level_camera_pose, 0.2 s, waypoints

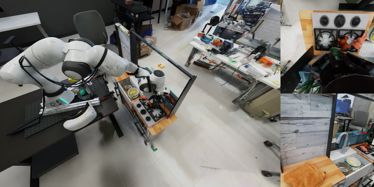R 140 767 462, 8 100 -1, -57 6 82, 23. Camera 995, -1 81 59, 100 1 0
R535692365508600499443506582023

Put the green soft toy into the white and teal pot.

R512689383505600498443505582000
